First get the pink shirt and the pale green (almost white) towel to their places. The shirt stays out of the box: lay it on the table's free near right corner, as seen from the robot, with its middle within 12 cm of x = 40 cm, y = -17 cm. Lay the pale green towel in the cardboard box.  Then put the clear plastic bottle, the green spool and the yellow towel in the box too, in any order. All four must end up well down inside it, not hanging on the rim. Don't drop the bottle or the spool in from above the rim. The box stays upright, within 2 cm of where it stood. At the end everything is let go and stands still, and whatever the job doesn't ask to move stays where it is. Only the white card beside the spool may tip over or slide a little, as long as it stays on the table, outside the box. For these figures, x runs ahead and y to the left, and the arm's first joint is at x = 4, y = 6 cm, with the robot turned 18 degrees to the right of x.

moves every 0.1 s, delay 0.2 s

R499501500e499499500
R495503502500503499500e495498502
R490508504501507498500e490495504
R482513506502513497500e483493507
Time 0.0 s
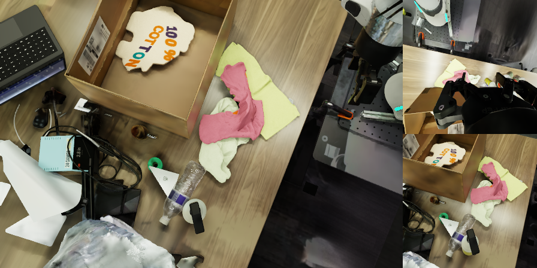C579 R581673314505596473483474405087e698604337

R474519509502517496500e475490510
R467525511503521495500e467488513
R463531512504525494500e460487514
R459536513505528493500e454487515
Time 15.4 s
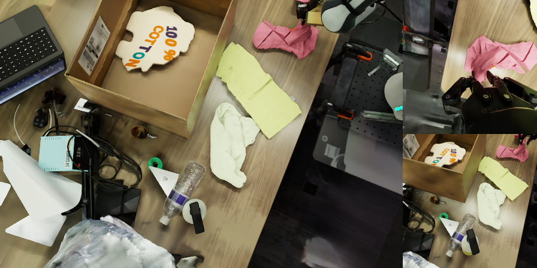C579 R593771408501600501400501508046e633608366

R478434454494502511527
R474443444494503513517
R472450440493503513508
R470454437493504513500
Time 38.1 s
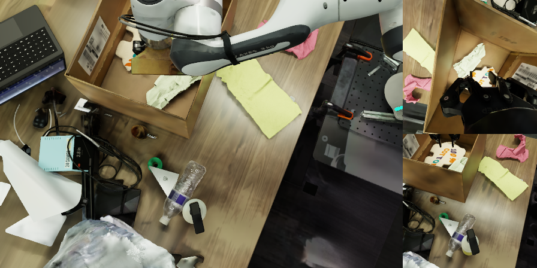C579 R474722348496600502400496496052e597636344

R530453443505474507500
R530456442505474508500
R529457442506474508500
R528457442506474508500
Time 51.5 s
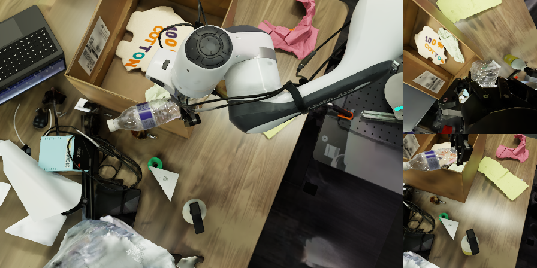C579 R487706312482598502536508407059e615616332

R502491534498506497490
R502491536498507497490
R501491537498507497490
R500491542498508497490
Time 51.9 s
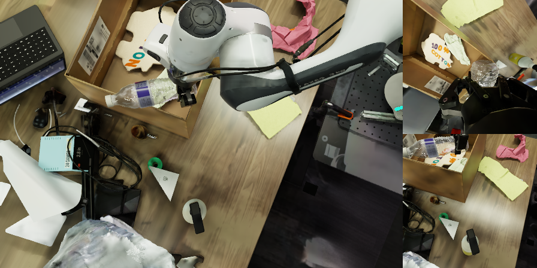C579 R486705325484599501527506404059e614616335

R500493533498506498490
R498493535498506498490
R498494537498506497490
R497494540498507497490
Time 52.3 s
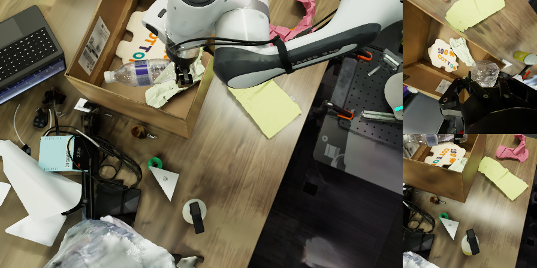C579 R486703335485599501520504402059e614616338

R496495534498505497490
R495497531498505497490
R495498526499504498490
R495498523499503498490
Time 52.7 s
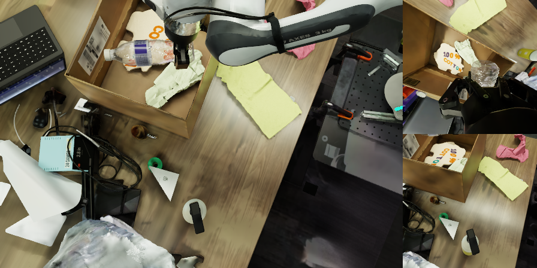C579 R485702346487599500513502401059e613617341

R496498520499503498490
R497497517499502498490
R497497515
R498497513499501498490
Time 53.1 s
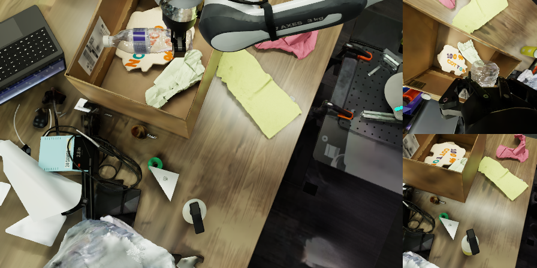C579 R484701353488599500508501400059e611618343

R498498512499501498490
R498498512500502498490
R498498512
R498498509
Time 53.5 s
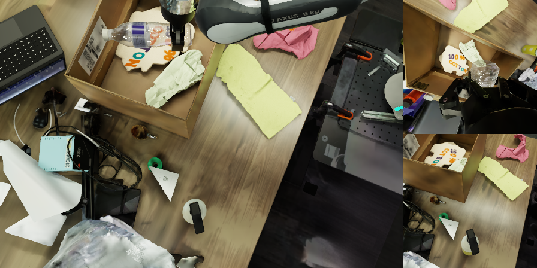C579 R484701356489599499506500400059e610619344

R499499506
R499499504
R500499504
R500498504
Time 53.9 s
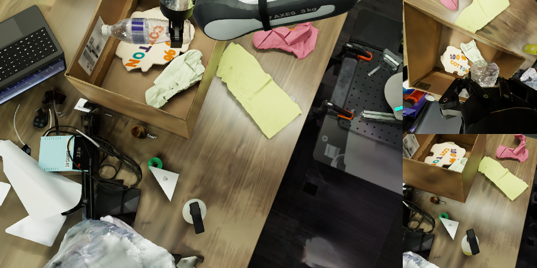C579 R483701358489599500505500400059e609620344

R500498504
R500498503
hold
hold
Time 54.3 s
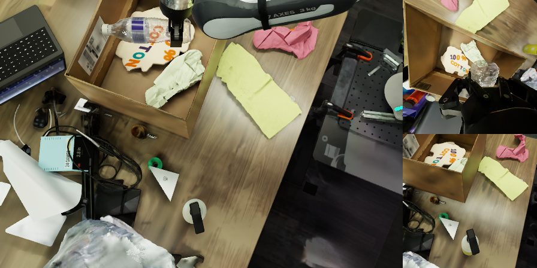C579 R483700359490599500505500400059e609620344

hold
hold
hold
hold
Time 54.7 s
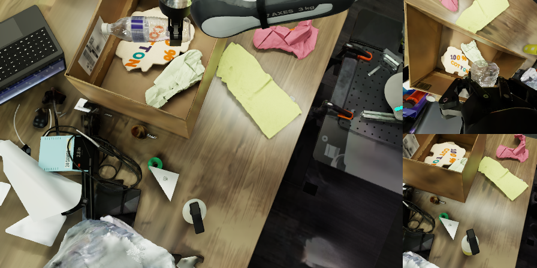C579 R483700359490600500504500400059e609621344

hold
R496514507e495506503
R486552526e479523510
R477604553501499500490e461548522
R476596548e464545521
R477631563e457565532
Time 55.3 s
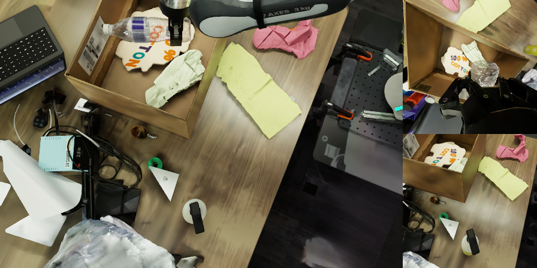C579 R483706362492600500505500400059e606624346

R481591541500500503490e470549524
R486610550499500504490e471561531
R494614551499500504490e475565534
R497601545499500505490e481559531
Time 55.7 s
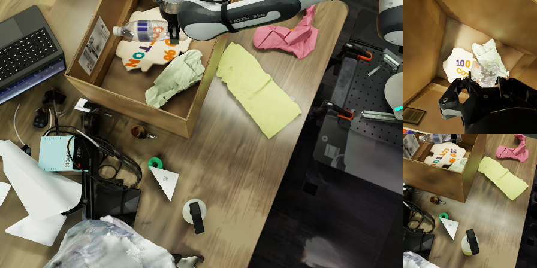C579 R480741380494600501505501400059e596639353

R496569529499500504490e488542522
R491532512499500504490
R486503498499499504490
R487492493500499504490
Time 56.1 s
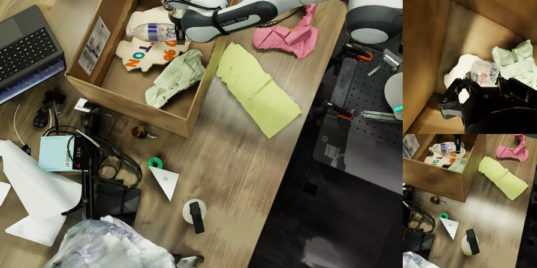C579 R482769393494600500505500400059e590653361

R491493493500499503490
R495496495
R497498496
R499499498
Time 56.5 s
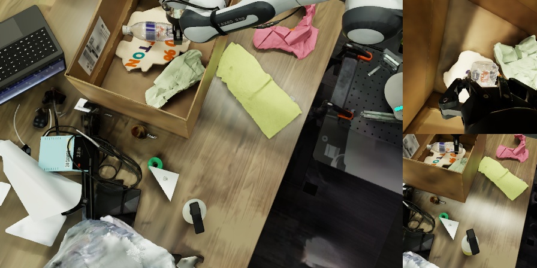C579 R480770393491600499505500400059e590656362

hold
hold
R502500501
R503500500
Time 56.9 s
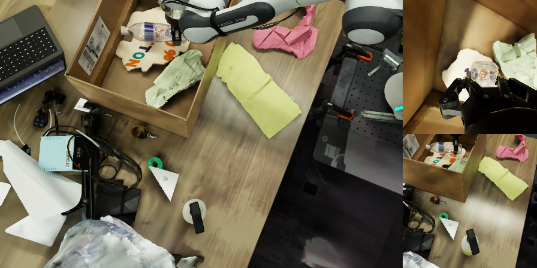C579 R478770393490599499506500400059e590656361

R503500500
R503500500
R503499500
R502498500
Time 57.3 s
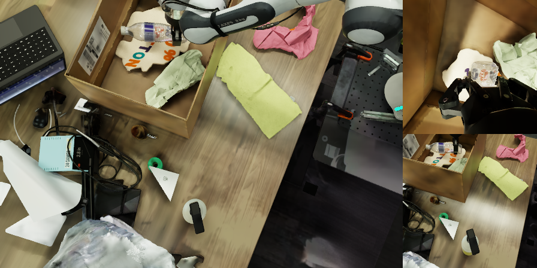C579 R478770393490599500505500400059e590656361

R501497500
R501498500
hold
hold
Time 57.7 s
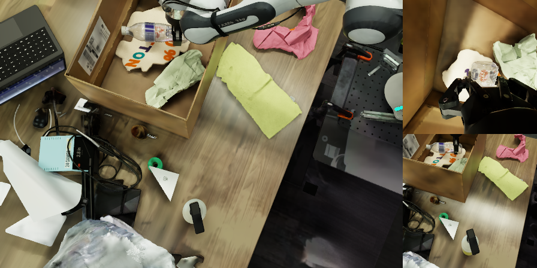C579 R479770393490599500505500400059e590656361

hold
hold
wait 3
R499500500500501500528
R499500500500501500528
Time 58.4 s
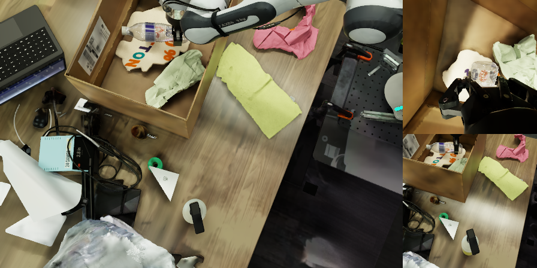C579 R479770393490600500506500400059e590655361

R499500500500501500528
R499500500500501500521
R499500500500501500512
hold
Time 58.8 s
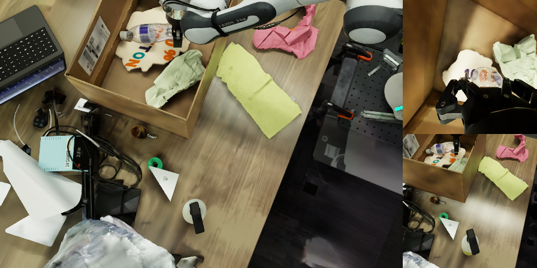C579 R479770393490600500506500400080e590655361

hold
hold
hold
hold
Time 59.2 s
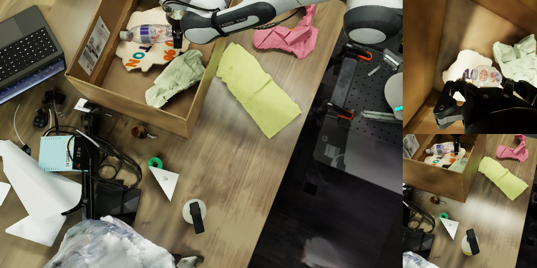C579 R479770392490600500505500400087e590655361

hold
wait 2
R500476501
R500452501
R500434492501497501500
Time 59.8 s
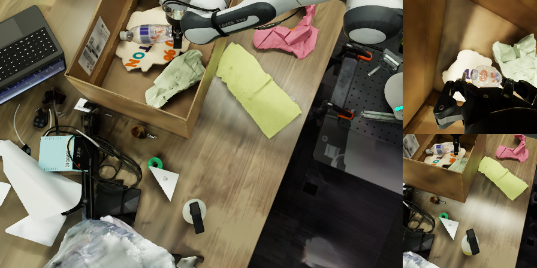C579 R479769392490599500505500400087e590654361

R503424482501494500500
R506431463504487500500
R508442448506480500500
R509453437508476500500
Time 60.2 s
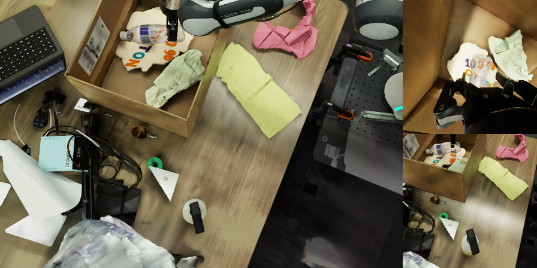C579 R475752391486599501507502400087e593647359

R510459433508473500500
R508461434509473501500
R506460437509473502500
R504459440510473502500
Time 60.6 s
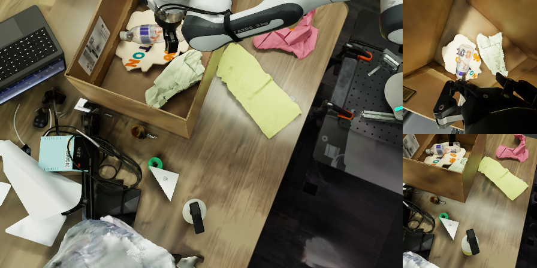C579 R473736372483598506528510405087e597636351

R503458440510472502500
R502458440511472502500
R502459440511473501500
R502459440512473500500
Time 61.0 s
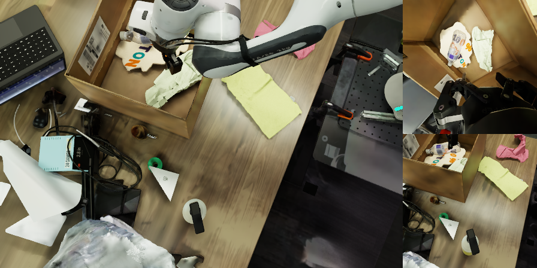C579 R472723352478597511551521416087e602628343

R503460440512473499500
R502459441513474498500
R499458442513474498500
R496457442514475498500
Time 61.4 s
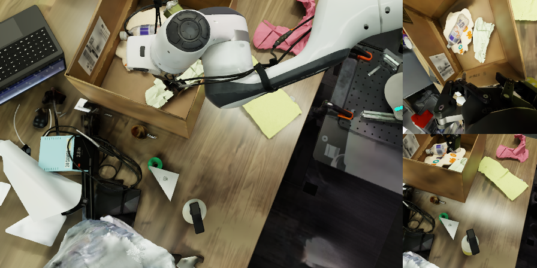C579 R471710332471595516569532435087e606624336

R494457442515475497500
R495471462511482497500
R495485480507489497500
R494499498503494497500
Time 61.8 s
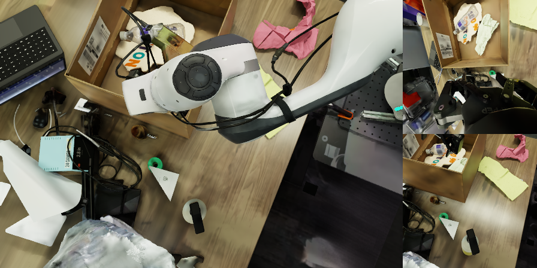C579 R471696313467592521582539458087e608623330

R494506507502496497500
R494507507502497498500
R495506505501498498500
R496504502
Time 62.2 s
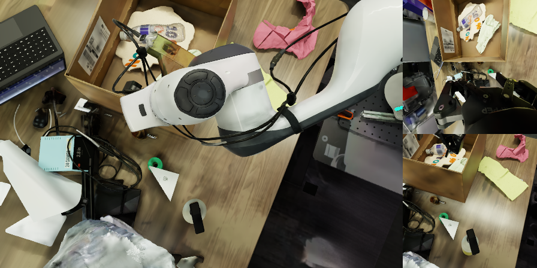C579 R471693310466592522584540464087e608623328

R498502500
hold
R500499498
R501499498
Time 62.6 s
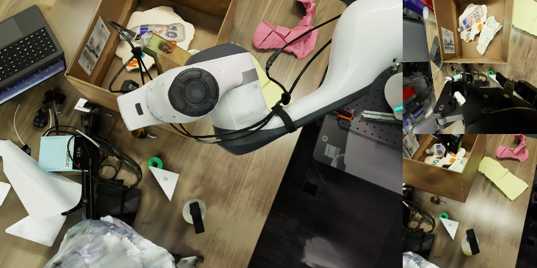C579 R470694311467592523585539465087e607625328

R501499499
hold
hold
hold
